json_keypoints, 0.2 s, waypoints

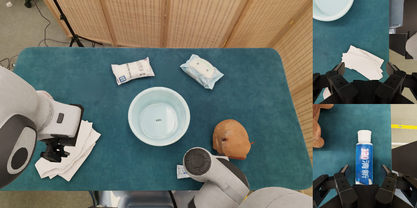R 264 -213 35, -3 -29 -96, -100 -6 5, 63. L 324 242 298, -4 0 -100, -100 2 4, 85. Camera 229 -11 849, 36 1 -93, 6 -100 1
{"right": {"points": [268.3, -178.0, 149.8, 305.8, -210.9, 33.1, 223.0, -215.6, 37.3]}, "left": {"points": [328.9, 241.9, 417.4, 271.8, 242.5, 299.5, 376.7, 240.6, 295.5]}}

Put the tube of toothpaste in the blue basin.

{"right": {"points": [268.9, -180.2, 137.4, 306.9, -213.6, 20.9, 224.1, -218.3, 24.9]}}
